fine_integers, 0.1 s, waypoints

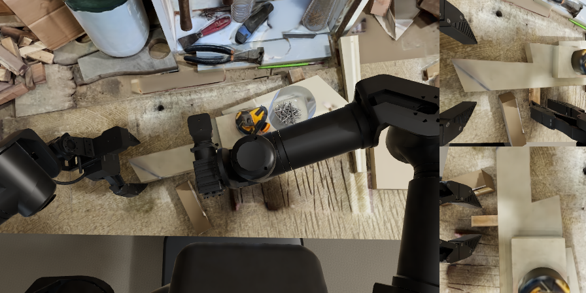R 258 43 49, 0 1 -100, 22 -98 -1, 56. L 302 239 60, 11 -41 -91, -97 -24 0, 108. Camera 152 7 854, 25 4 -97, 2 -100 -4
25752,4258,4903,-31162,-3504,-31,5606,30181,23942,6013,22337,-17422,4975,10780

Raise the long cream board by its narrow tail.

25595,4274,4191,-31127,-3594,-40,5536,30142,23661,5289,22300,-17454,4916,10780
